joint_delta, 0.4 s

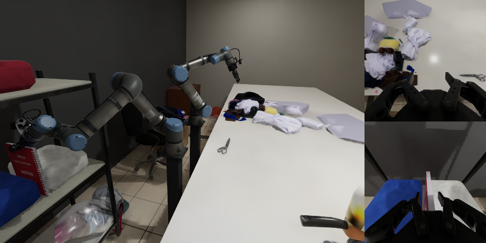R joints -206 -129 -83 -27 41 46, -645 -851 202, -83 3 -55, 0 100 5, 53. L joints -46 -53 -111 -84 71 41, 373 359 420, 48 0 -88, -2 -100 -1, 88. Camera 418 -1400 665, -29 89 -35, 95 31 0

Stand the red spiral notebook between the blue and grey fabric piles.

R504517501478498505534
